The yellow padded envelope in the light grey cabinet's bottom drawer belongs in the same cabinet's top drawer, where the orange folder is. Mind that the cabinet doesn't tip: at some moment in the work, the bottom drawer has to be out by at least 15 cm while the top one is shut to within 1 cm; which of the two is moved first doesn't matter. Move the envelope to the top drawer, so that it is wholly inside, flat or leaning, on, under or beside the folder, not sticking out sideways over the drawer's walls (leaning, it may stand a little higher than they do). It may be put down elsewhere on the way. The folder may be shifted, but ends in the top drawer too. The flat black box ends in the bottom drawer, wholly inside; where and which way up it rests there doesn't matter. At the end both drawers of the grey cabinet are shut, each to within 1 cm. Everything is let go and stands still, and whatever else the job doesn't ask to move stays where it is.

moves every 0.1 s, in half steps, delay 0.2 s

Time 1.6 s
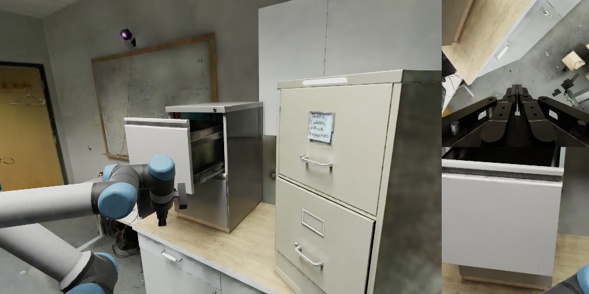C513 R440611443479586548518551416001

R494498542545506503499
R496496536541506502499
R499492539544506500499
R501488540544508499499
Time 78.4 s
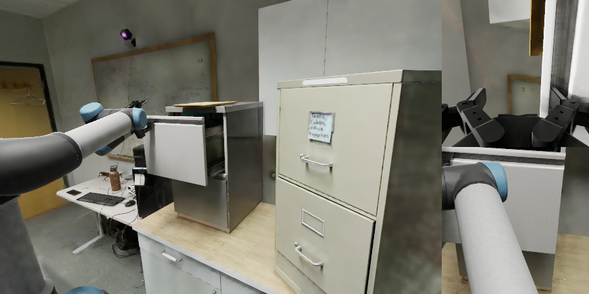C513 R416511520548459577522591535085

R469496451
R469496451
R469496451
R469496451
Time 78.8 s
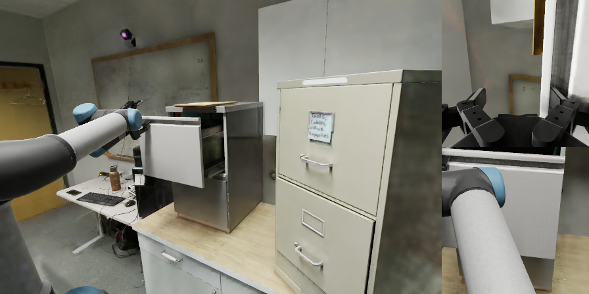C513 R413511515548459577522591535085

R469496451
R468496453
R468496453
R468496453
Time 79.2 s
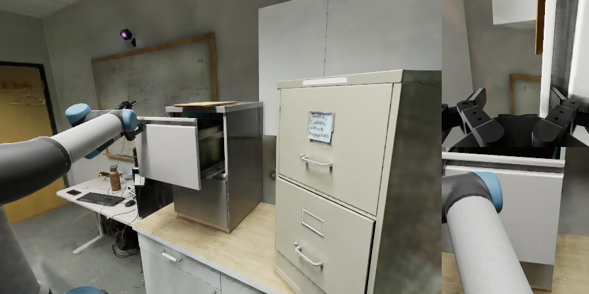C513 R410511509548459577522591535085

R469496451
R469496451
R469496451
R468498453
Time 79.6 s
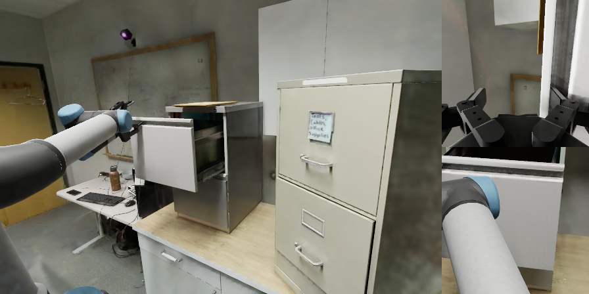C513 R407511504548459577522591535085

R470498454
R470498454
R468498453
R469498451
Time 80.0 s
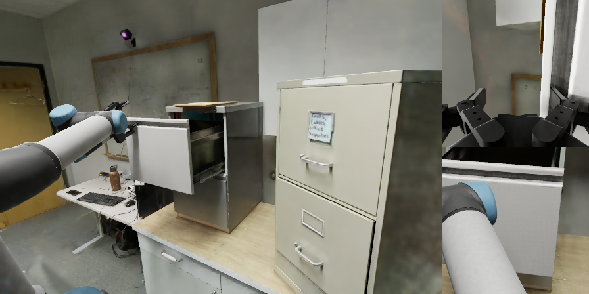C513 R404511499548459577522591535085

R468498453
R468498453
R470498454
R470498454
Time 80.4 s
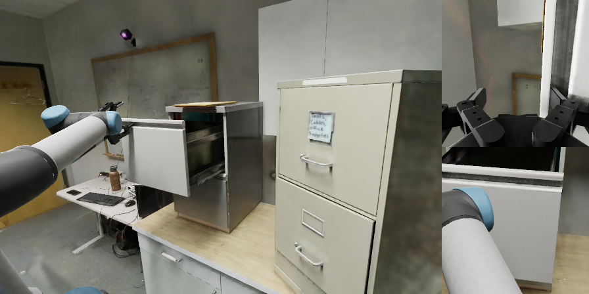C513 R400511494548459577522591535085

R468498453
R468498453
R468498453
R470498454
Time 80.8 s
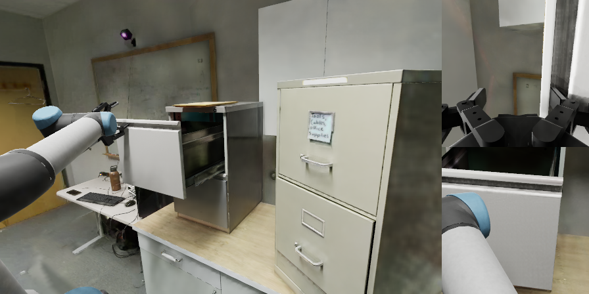C513 R397511489549459577523591535085

R477504464
R482510476
R490514485
R494520492
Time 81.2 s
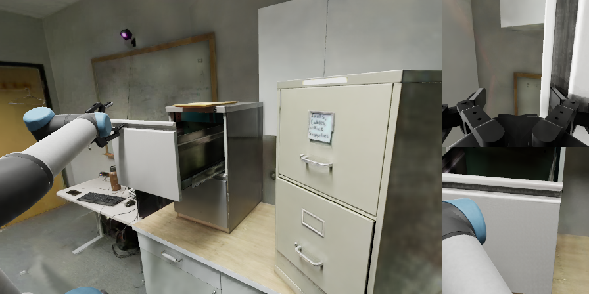C513 R394511485548458577522591535085

R491524487
R485526479
R481530473
R481528473
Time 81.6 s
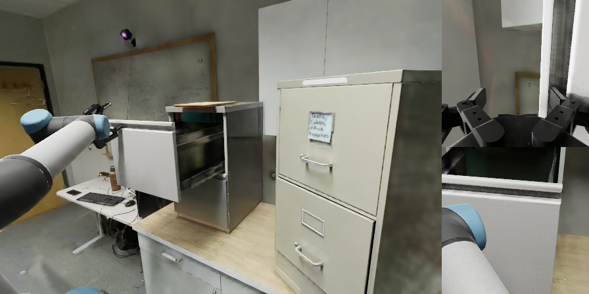C513 R394512483548457577522590536085

R480524469
R479522467
R480518469
R481512472
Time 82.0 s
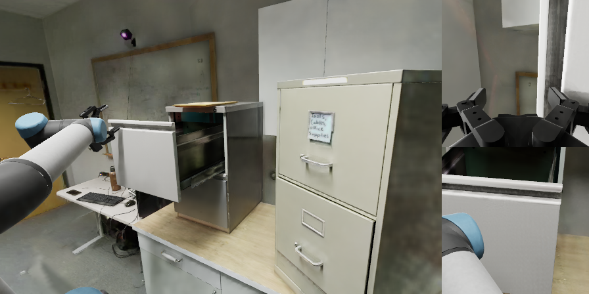C513 R391513480548457577522590537085

R483506474
R487496480
R489488486
R494482492
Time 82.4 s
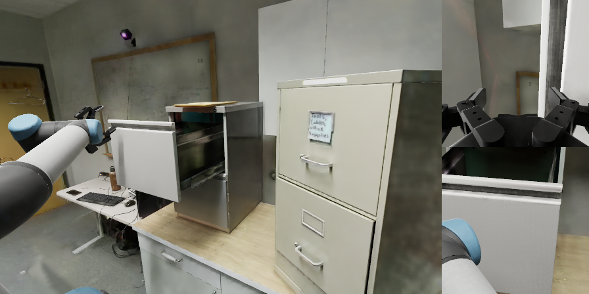C513 R389513476548457577522590537085

R495478494
R497476497
R497476497
R504444501496498499492
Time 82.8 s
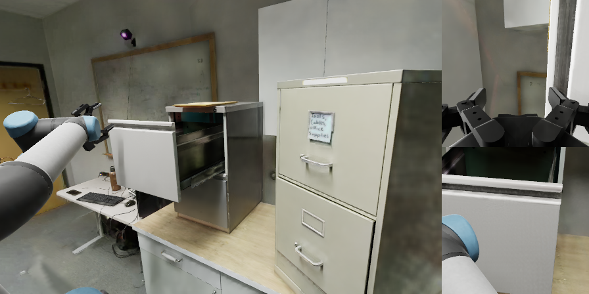C513 R388510475548457577522590537085

R510414503496498501492
R542398514491492502492
R572394525488488505490
R602400535483484508500
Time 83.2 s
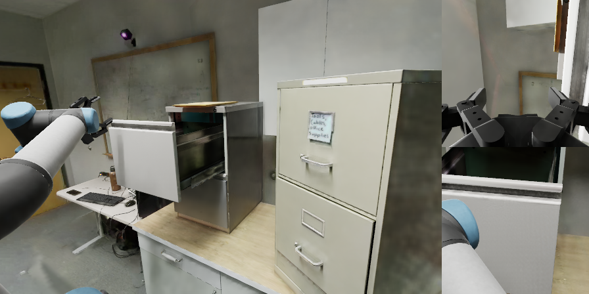C513 R389501475547458577522591536080

R621406542481480509500
R599434533483484508500
R570462523488488507500
R540486514490494505500
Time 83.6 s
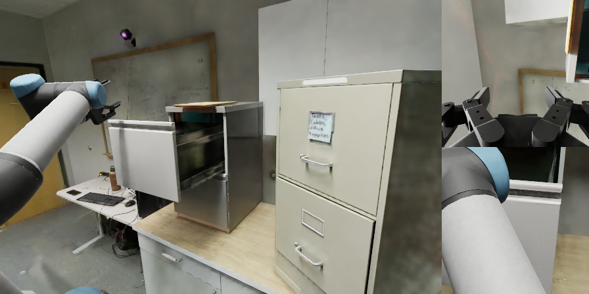C513 R401487479543463582517593533075

R521500508493498502500
R511506505
R505510506
R503510505
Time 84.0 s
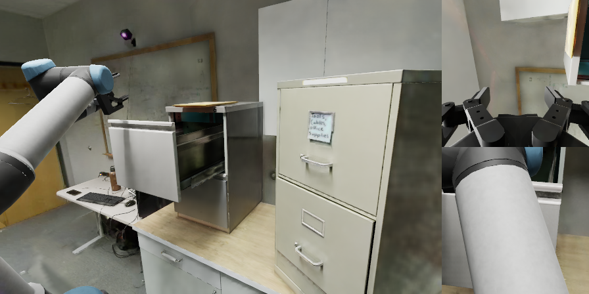C513 R406484480541466584515594531075

R501510504
R499506502
R500504500
hold
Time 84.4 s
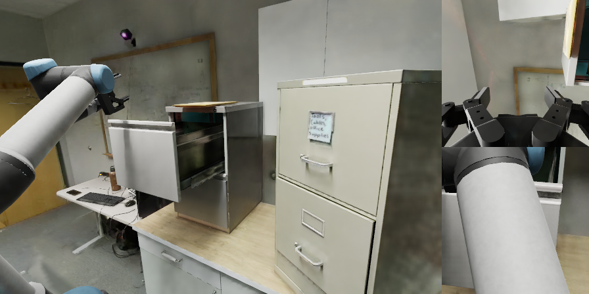C513 R406485481541467585515594530075

hold
hold
hold
hold
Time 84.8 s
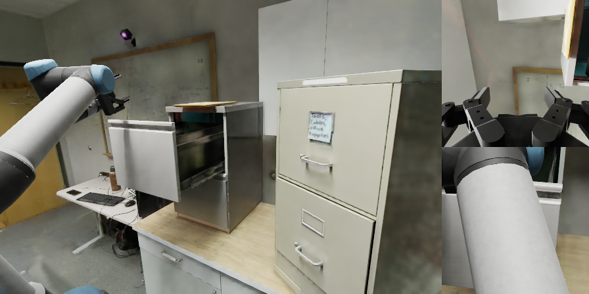C513 R406486481541467585515594529075

R503496505499500502500
R517496526493500502500
R540496554484502504500
R569498585475504507500
R602506612464506510500
R633516629456510516500
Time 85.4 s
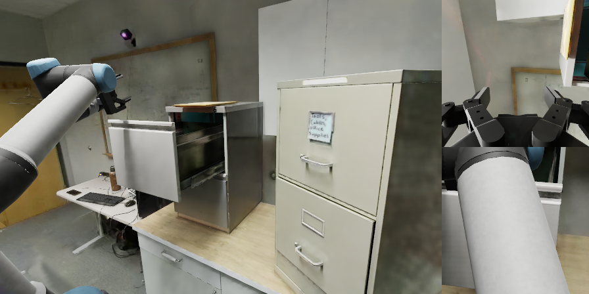C513 R409485484542471586514596526075

R661532633450510521500
R679548628448512526500
R690562613449512531500
R690572592452514534500
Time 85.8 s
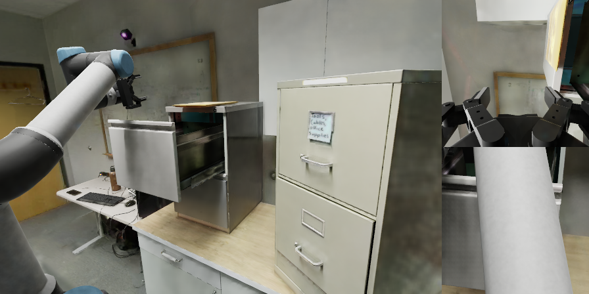C513 R425487500546490588509599507075

R678576569459514534500
R653572547466512532500
R617558528474510524500
R578540517485506516500
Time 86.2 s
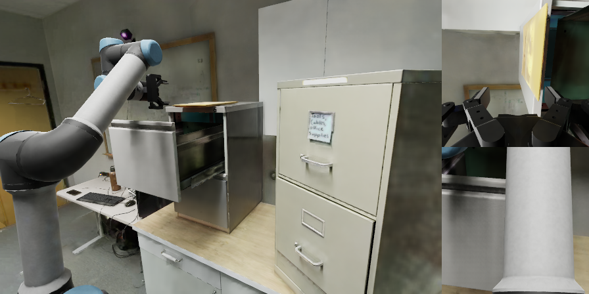C513 R446496511551513585495599488075

R548524508491504510500
R525514505494502505500
R514508502
R508504502
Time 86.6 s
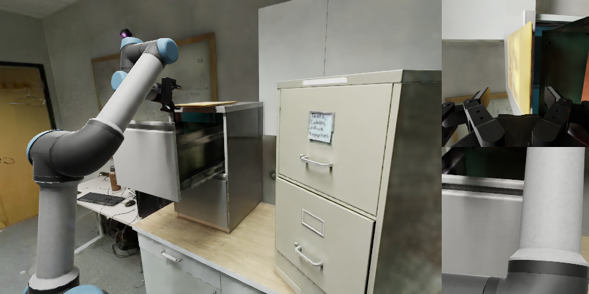C513 R455500513552522583489598482075

R504502501
hold
hold
hold
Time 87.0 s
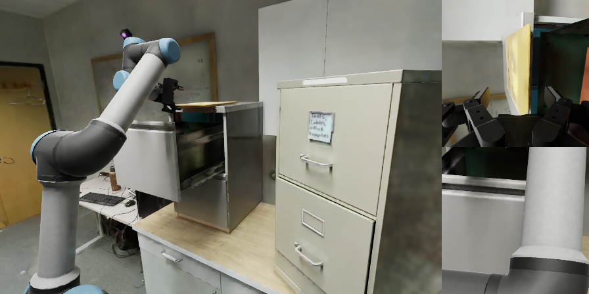C513 R456500513552523582488597481075

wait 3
R503502511504494501500
R506504523506486500500
R509506534509480498500
R511506539509476498500
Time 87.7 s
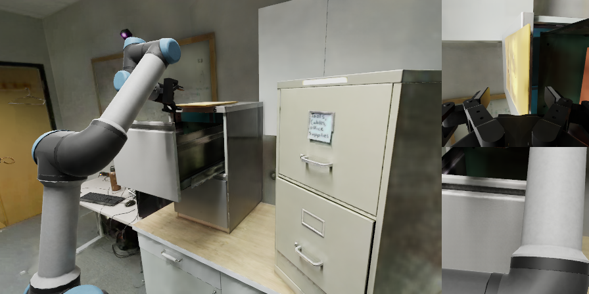C513 R456501514551522583488597481075

R510504536509478497500
R510504538509478497500
R510504538509476497500
R511504541509476497500
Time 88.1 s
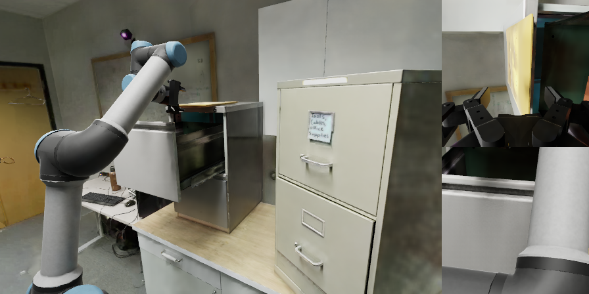C513 R458502519543519588491598483075

R510504543511474499500
R509506540509476498500
R511508541509476498500
R512510543509476498500
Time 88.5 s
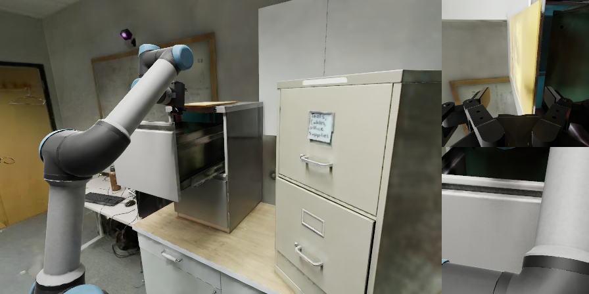C513 R459502523534515593493599487075

R512510545511476499500
R514510546510474501500
R512510543508476500500
R509508532506482500460
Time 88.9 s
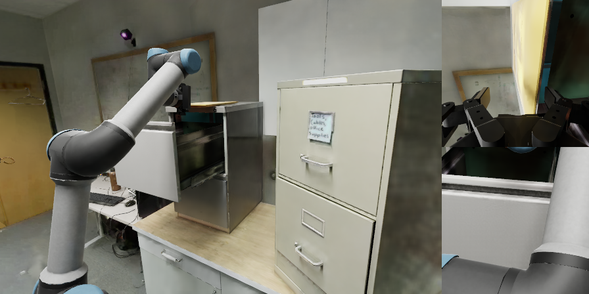C513 R460503529525511596495599490075

R506506521504488501460
R505504512502494501460
R503502505
R501500502502500501460
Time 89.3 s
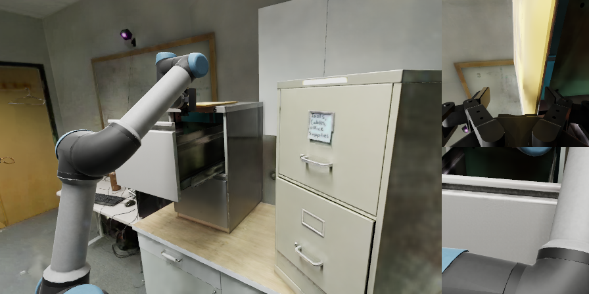C513 R461504532517509598495600492064

R502500501502500501460
R500500500500500500465
R500498500500500500465
R499498498500500500473
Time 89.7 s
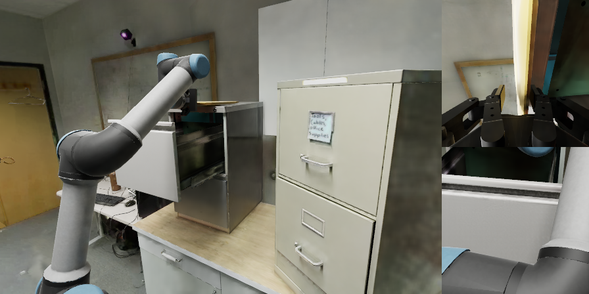C513 R461504533517508598495600492027

R499498498500500500485
R498498499500500500488
R498498499500500500488
R498498499500500500488
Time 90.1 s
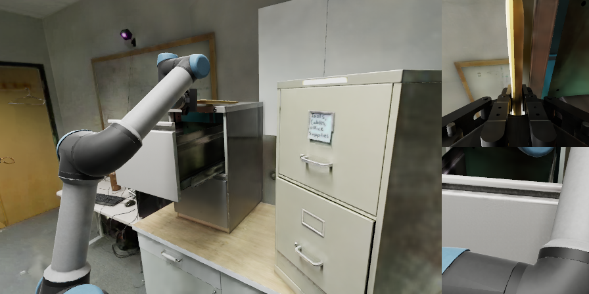C513 R461504532517508598495600493012

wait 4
R493476489503500497490
R487452481506500495490
R465426456508500494490
R447408434508500494490
R428398412507500496490
R414392395507500496490
R406390387507500496490
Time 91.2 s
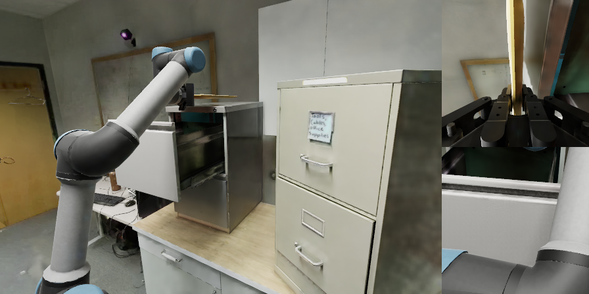C513 R457495527517505598497600495012

R426416411
R425416409
R423414406505500497490
R416406398
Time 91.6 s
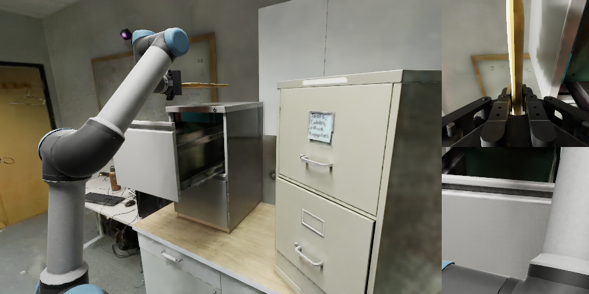C513 R447483515517502598499600498012

R433424417
R451446442
R470468466
R484484483
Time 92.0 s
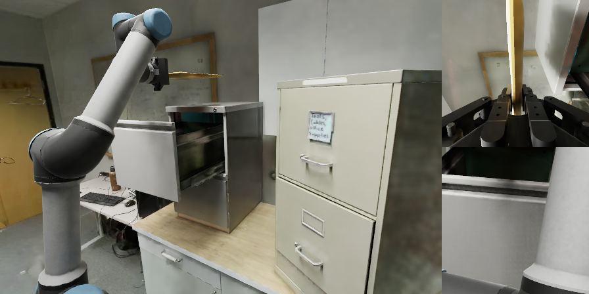C513 R438473505517501598499600499012

R492492491
R497496495
hold
hold
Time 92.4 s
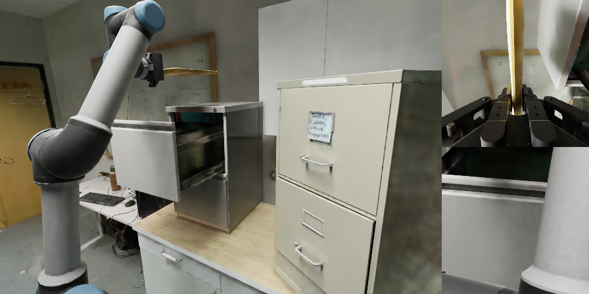C513 R436471502517500598499600500012

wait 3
R495510494498500501490
R489516486493500504490
R483524480490500505490
R478528475488500507490
